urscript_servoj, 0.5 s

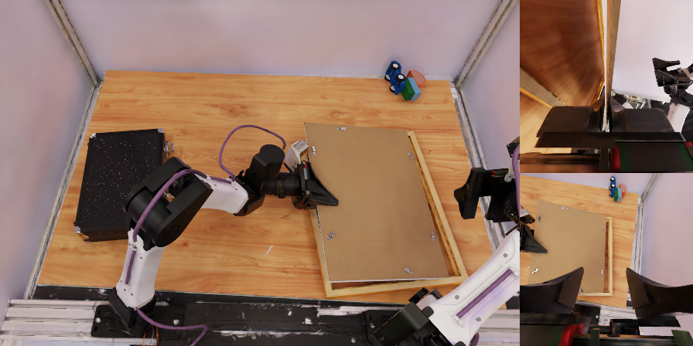R joints -53 52 64 -61 -48 -41, 209 -399 262, 86 9 -50, 11 -99 1, 89. L joints -44 119 61 39 39 -73, 266 -137 99, 9 -96 -26, -5 -26 96, 6. Camera -171 12 950, 51 3 -86, 2 -100 -2
servoj([-0.9188, 0.9031, 1.1142, -1.0605, -0.8434, -0.7145]) # right
rq_move(8) # right
servoj([-0.7658, 2.0805, 1.0578, 0.6802, 0.6800, -1.2755]) # left
rq_move(239) # left

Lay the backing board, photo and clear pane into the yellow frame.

rq_move(6) # right
servoj([-0.7922, 2.1043, 1.0527, 0.7084, 0.6806, -1.2737]) # left
rq_move(255) # left
